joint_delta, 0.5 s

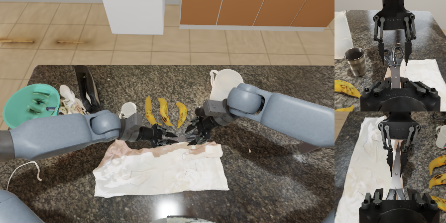R joints -135 -41 95 106 52 -26 -49, 402 -51 141, -8 50 -86, 99 15 -1, 53. L joints 128 40 -71 -111 -75 -2 24, 398 -5 134, 7 -81 -59, -100 -9 0, 20. Camera 109 31 889, 49 0 -87, 0 -100 0

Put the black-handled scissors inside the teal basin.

R514509501500500499483508 L500500500500500500500480
